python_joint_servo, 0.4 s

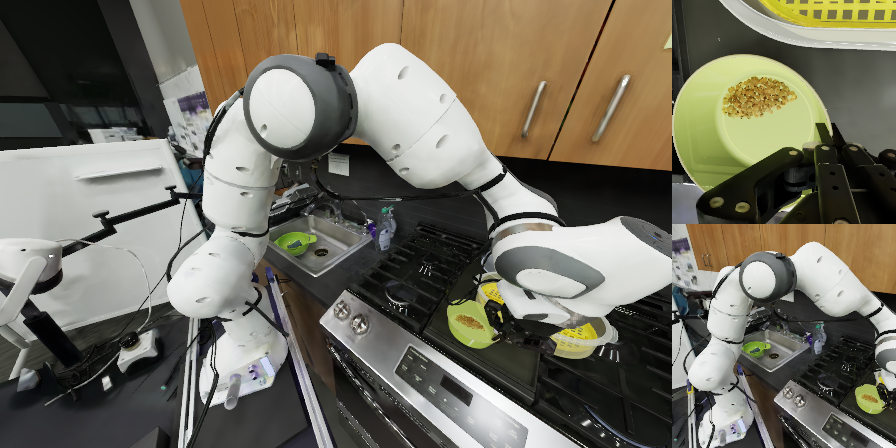R joints -32 24 -6 -110 22 125 114, 502 -320 272, 9 28 -96, 24 -94 -25, 3. Camera 40 -426 753, 40 79 -47, 88 -47 -4
arm.servo_j([-0.561, 0.413, -0.104, -1.921, 0.383, 2.179, 1.991])
arm.gripper.move(0.003)

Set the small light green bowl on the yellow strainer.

arm.servo_j([-0.563, 0.396, -0.131, -1.709, 0.360, 1.972, 2.049])
arm.gripper.move(0.000)
